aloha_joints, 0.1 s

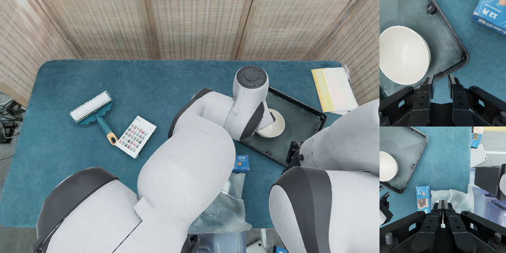R joints -1 -41 0 -154 0 113 44, 332 -253 320, 1 -1 -100, -100 -1 -1, 1. L joints -47 41 10 -93 -20 144 83, 567 -218 100, 9 -20 -98, -45 87 -22, 22. Camera 226 -19 863, 37 1 -93, 4 -100 1
[-0.826, 0.712, 0.176, -1.628, -0.357, 2.509, 1.445, 0.26, -0.011, -0.713, 0.007, -2.680, -0.007, 1.975, 0.774, 0.01]

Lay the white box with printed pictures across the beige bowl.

[-0.771, 0.575, 0.164, -1.799, -0.386, 2.500, 1.492, 0.26, -0.011, -0.713, 0.007, -2.680, -0.007, 1.975, 0.774, 0.00]
